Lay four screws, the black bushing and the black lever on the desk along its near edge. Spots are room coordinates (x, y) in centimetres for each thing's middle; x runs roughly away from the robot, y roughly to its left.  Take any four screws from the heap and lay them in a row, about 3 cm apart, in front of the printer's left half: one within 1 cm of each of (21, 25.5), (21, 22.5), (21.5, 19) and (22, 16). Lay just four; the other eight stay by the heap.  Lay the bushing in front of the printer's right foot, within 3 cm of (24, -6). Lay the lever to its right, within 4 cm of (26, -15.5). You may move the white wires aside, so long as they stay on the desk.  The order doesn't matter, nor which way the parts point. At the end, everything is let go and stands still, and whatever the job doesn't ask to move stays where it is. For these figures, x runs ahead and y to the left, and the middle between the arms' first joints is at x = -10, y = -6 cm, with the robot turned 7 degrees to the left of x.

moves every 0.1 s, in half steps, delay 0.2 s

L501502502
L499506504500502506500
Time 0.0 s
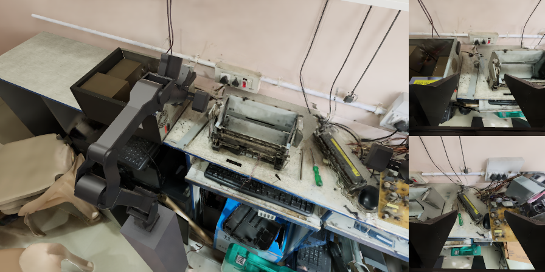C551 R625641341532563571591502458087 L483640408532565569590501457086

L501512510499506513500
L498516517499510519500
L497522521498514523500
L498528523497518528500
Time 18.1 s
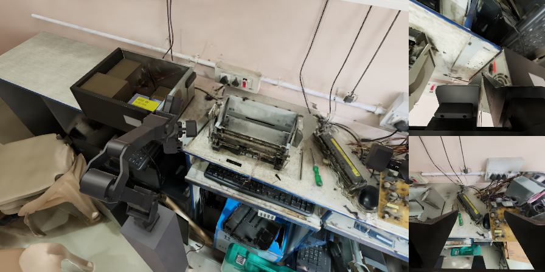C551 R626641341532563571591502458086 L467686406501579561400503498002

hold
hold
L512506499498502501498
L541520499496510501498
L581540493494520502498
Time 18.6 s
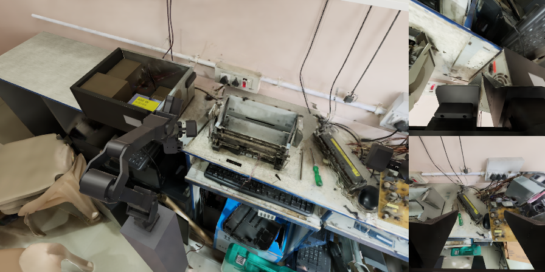C551 R626641341532563571591502458086 L467686405501579561400503498002

L611556483495528503498
L627566466495532503498
L628570451495532505498
L613566443495530505498
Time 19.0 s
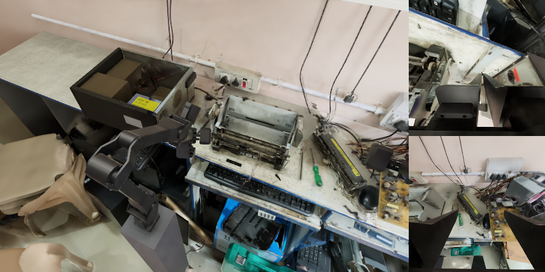C551 R626641341532563571591502458086 L484695403509581558401501513002

L587552448497524505498
L553532465499514502498
L521514486
L503504497
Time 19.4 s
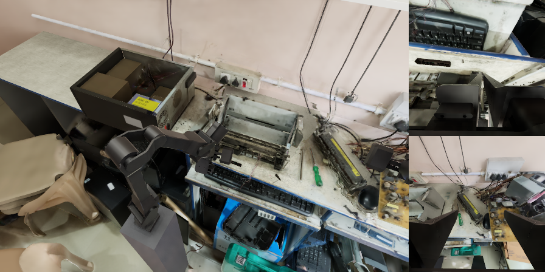C551 R626641341532563571591502458086 L504706393517583553405499532002

hold
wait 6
L500510500
L498520501
L498520501
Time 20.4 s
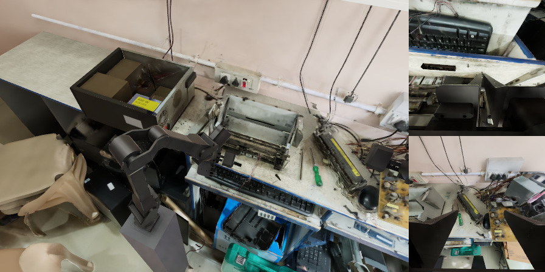C551 R626641341532563571591502458086 L505708392517583553406498533002

L499516498
L501512498
L502510499
L500506500500500500514
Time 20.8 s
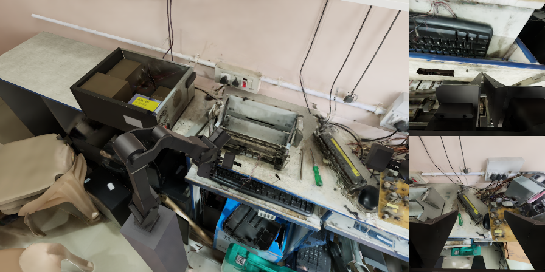C551 R626641341532563571591502458086 L505711392517583553405498533002

L498502501500500500514
L499502498499500502512
hold
hold
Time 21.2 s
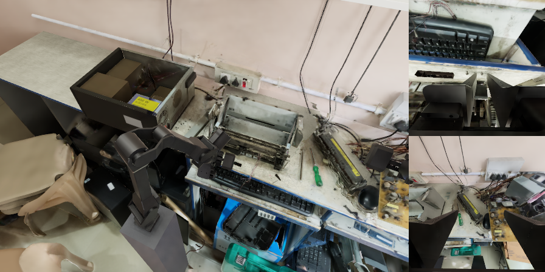C551 R626641341532563571591502458086 L505712392517583553405498532018

hold
hold
L486474504496496501500
L475446507494490500500
L460422513488480501500
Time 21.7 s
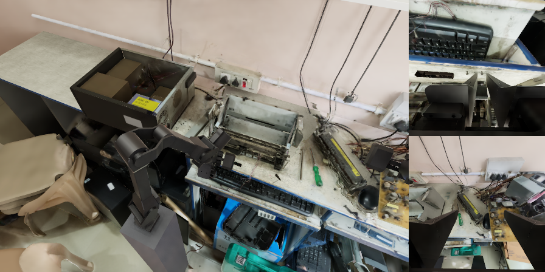C551 R626641341532563571591502458086 L504710392516583553405498532016

L450416513484476500500
L443410517481472499500
L440414516479470499500
L442416516479470499500
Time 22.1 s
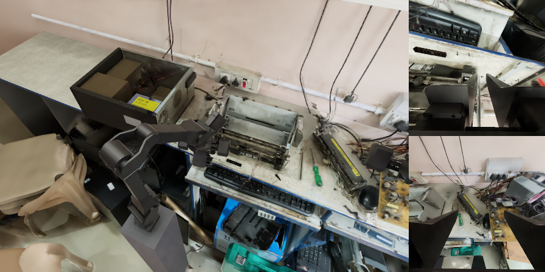C551 R626641341532563571591502458086 L496696394508588547402499519016

L440416516481470497500
L442418516481470497500
L442420514480470495500
L443422513482472494500
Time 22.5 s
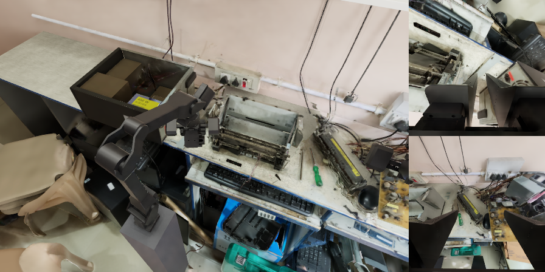C551 R626641341532563571591502458086 L485679398501594535400502497016

L442422514481472493500
L467454509488482495500
L490486503496494499500
L504502499
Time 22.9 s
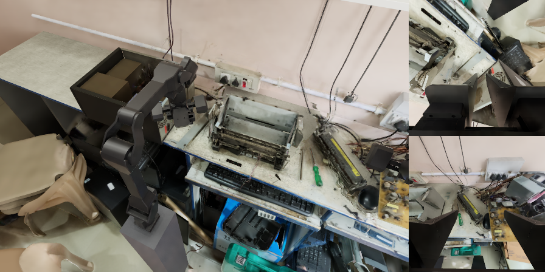C551 R626641341532563571591502458086 L474664401498597523403504477016

hold
hold
hold
L499502504500496500500
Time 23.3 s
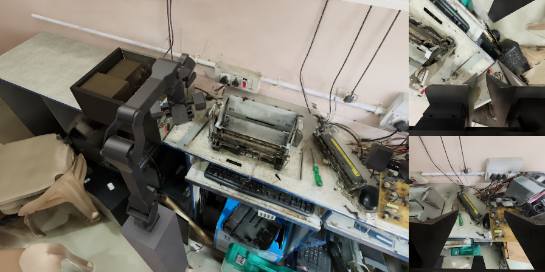C551 R626641341532563571591502458086 L474663401499598522403504476016

L503508520500490500500
L503516541498478501500
L506528561496466501500
L508540575496458501500
L508552585499452502500
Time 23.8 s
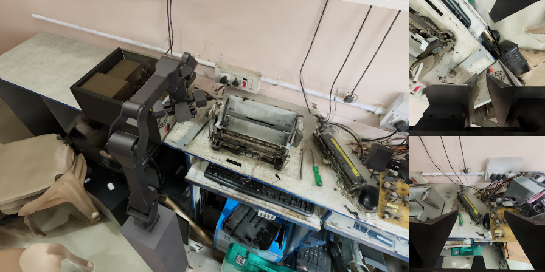C551 R626641341532563571591502458086 L475666408495598520407503463016

L507564589499450502500
L504576592499446504500
L503586588501446504500
L498592579502448506500
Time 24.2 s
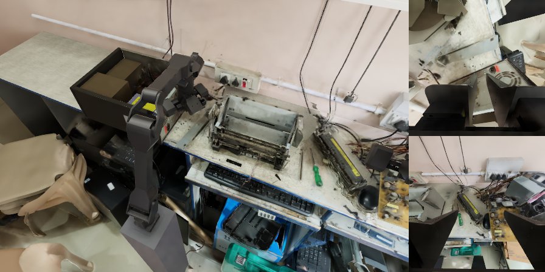C551 R626641341532563571591502458086 L476677424487598516422500437016

L497592567502452506500
L495586557503456505500
L494576545503464503500
L494558533503472503500
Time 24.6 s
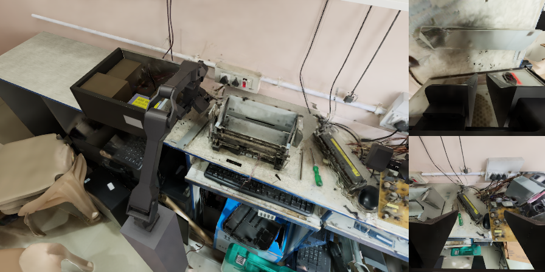C551 R626641341532563571591502458086 L476696439477597511449497414016

L497536519502484501500
L498514509502494501500
hold
hold
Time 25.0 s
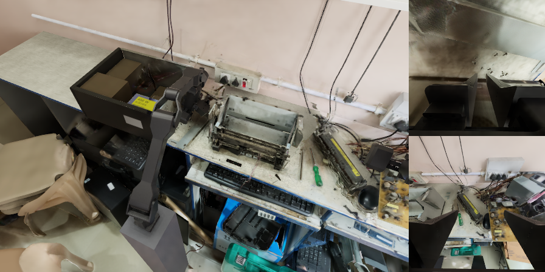C551 R626641341532563571591502458086 L475707445473596508464498407016

hold
hold
L501506498500496500500
L501516496500492500500
L501522496498492501500
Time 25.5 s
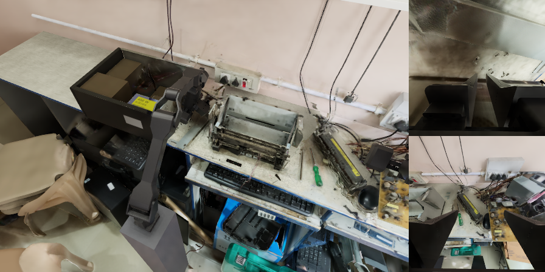C551 R626641341532563571591502458086 L475707444473596508464498407016

L501522498500494500500
L500520500
L500522500
L500514500
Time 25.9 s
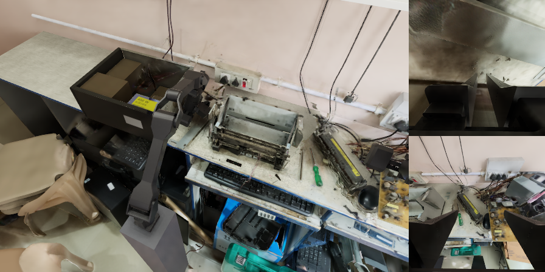C551 R626641341532563571591502458087 L475711444472596507468498405016

L500510500
L500508500498498501484
L500506500498498501484
L499506498
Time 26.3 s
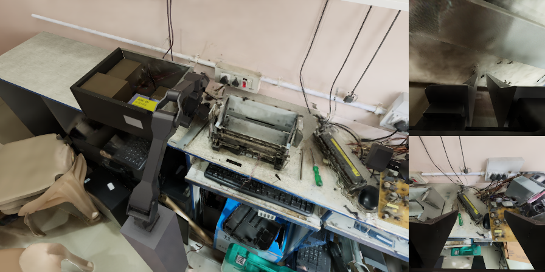C551 R626641341532563571591502458087 L475712445473596509468500405004

L499506498
L499508496
L499506496
L492480477500504500497
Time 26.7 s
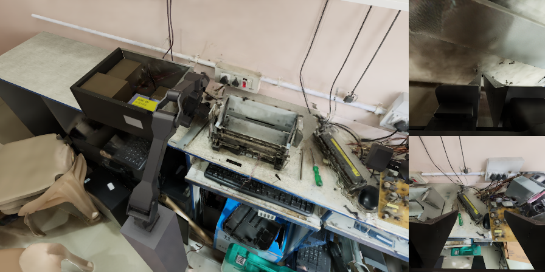C551 R626641341532563571591502458087 L475712444472596508468499405003

L484456457501510502497
L478438440505520505497
L475430430508528508497
L476442428509534510497
L481446437509536510497
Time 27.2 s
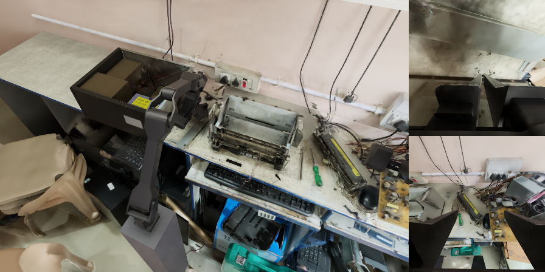C551 R626641341532563571591502458087 L472703435472595512460500408003

L484456448509536510497
L486462454509536510497
L490466461510536508497
L492470463510538508497
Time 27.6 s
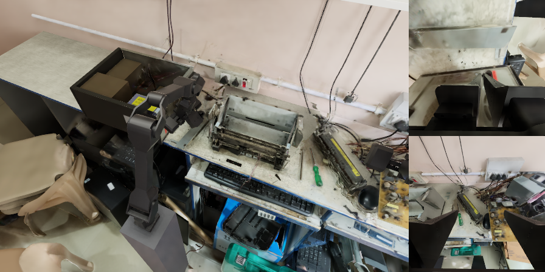C551 R626641341532563571591502458087 L468693423471592525438502421003

L491474467510536508497
L494476471511536510497
L495478474510536508497
L495480474510538508497
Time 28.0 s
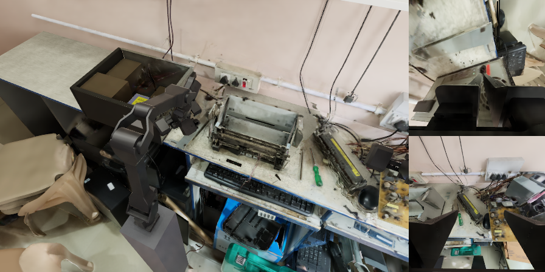C551 R626641341532563571591502458087 L467687415475589538420503440003

L496480476512538505497
L497482480514536505497
L499484482514536505497
L499486482512536505497
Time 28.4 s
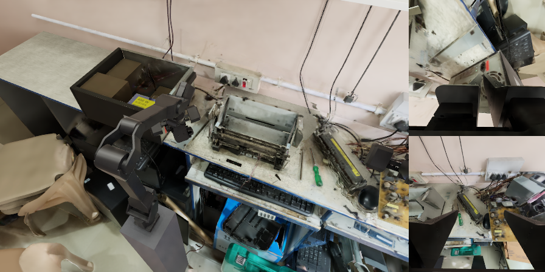C551 R626641341532563571591502458087 L465683410484584552406504466003

L500486484511536503497
L500486485513536501497
L502492491508522500497
L501498498502508501497
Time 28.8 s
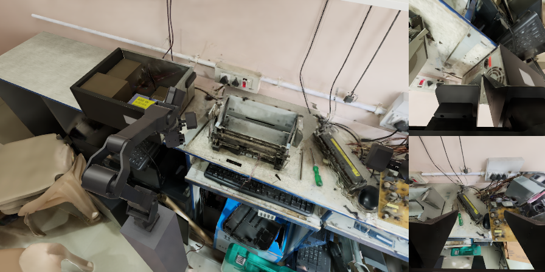C551 R626641341532563571591502458087 L465680406497579562400504491003

hold
hold
hold
hold
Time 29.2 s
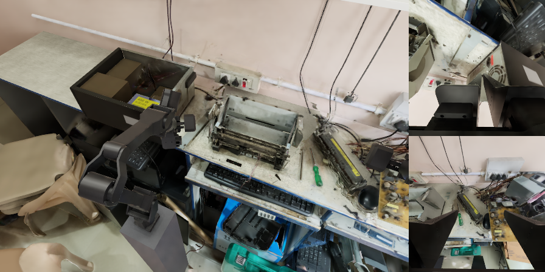C551 R626641341532563571591502458087 L465679406500578562400504495003

L516512500500504500497
L555544498496516501497
L602586487491528505497
L630612467489538507497
L628616445492540508497
L606600438494534508497
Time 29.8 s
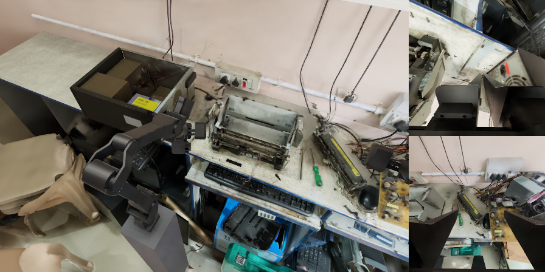C551 R626641341532563571591502458087 L479691404507580559400502509003

L564568452495522505497
L523528477498510501497
L503506495
hold
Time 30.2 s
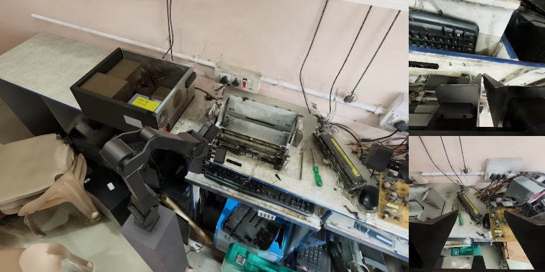C551 R626641341532563571591502458087 L496707394515583554404498529003

hold
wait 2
L501510502
L503518503
L503518503
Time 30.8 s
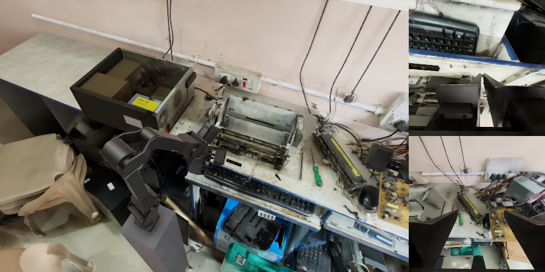C551 R626641341532563571591502458087 L496708394515583554404499529003

L501514502
L502512499
L500510500
L500506500501500502515
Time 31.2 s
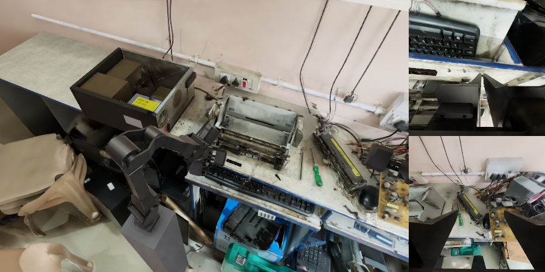C551 R626641341532563571591502458087 L497711395516583554404499529003

L500500500500500500515
L501500502500500500514
hold
hold
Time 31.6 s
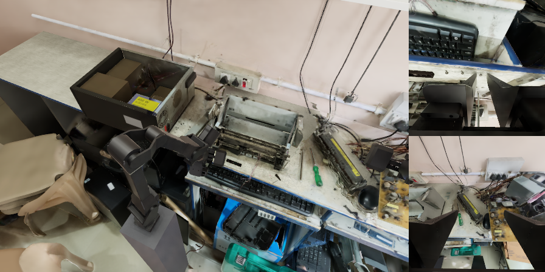C551 R626641341532563571591502458087 L496712395515583554404498529018

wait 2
L487478497496490501500
L472454497490478501500
L462446496487470499500
L456452497488468501500
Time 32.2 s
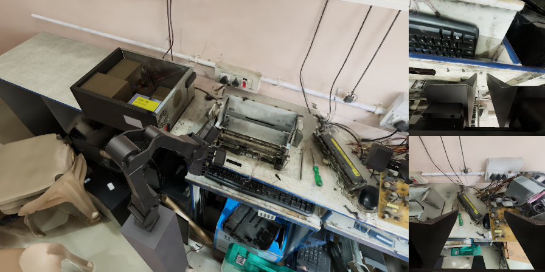C551 R626641341532563571591502458087 L495709394513584553403498526018

L456456497487466499500
L455458495485466498500
L455460495487466497500
L455460495487466497500
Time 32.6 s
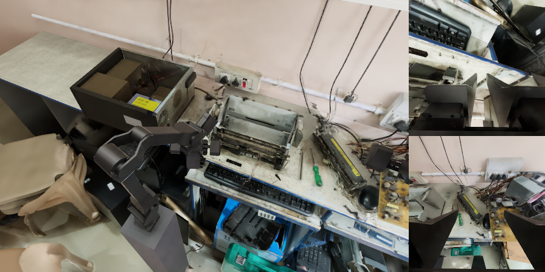C551 R626641341532563571591502458087 L486699393500589545400499500018

L458462497486468495500
L458464497486466493500
L458464497488466493500
L455464495488466495500
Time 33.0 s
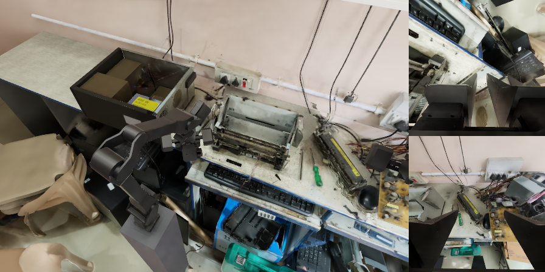C551 R626641341532563571591502458087 L479692393493593537402500480018

L457464495490466494500
L459464494490466492500
L457466495489466490500
L457466495489466490500
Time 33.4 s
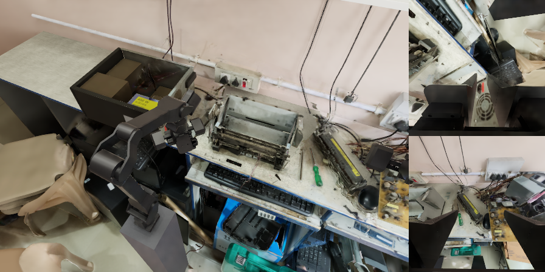C551 R626641341532563571591502458087 L471685392489596527410502457018

L475478498494480493500
L494492500499494498500
hold
hold
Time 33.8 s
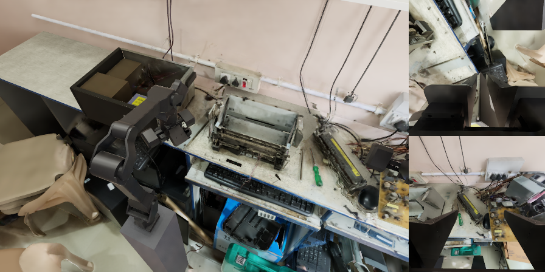C551 R626641341532563571591502458087 L464680391490598520419503441018

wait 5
L502500506
L504500522500494500500
L509498541498488501500
L512504561498482501500
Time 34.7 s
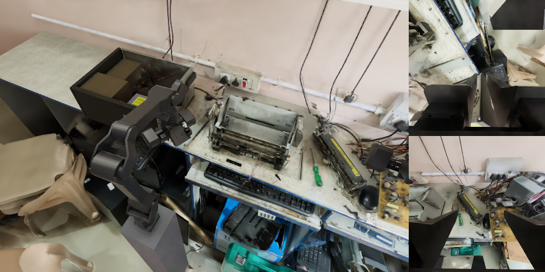C551 R626641341532563571591502458087 L465680393489597520419503441018

L517510578499476502500
L518520590499474504500
L518530599499472504500
L519544601499470502500
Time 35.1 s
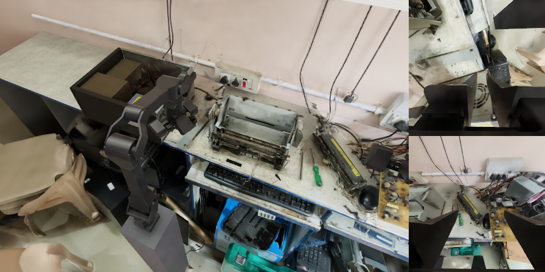C551 R626641341532563571591502458087 L468682408485597517429501429018

L516554599501470504500
L514562591501470504500
L512568582501474504500
L508568570501476504500
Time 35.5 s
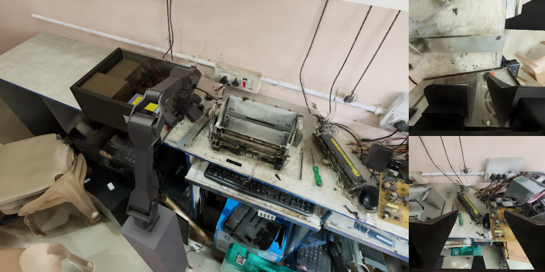C551 R626641341532563571591502458087 L471691425479597513443499418018

L506560554501480504500
L505548540501484502500
L502530524500490500500
L501512510
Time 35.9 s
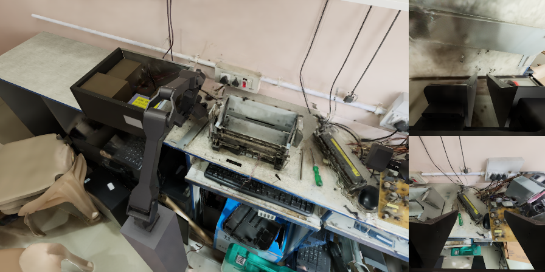C551 R626641341532563571591502458087 L472704438474596510456498410018

hold
hold
hold
hold
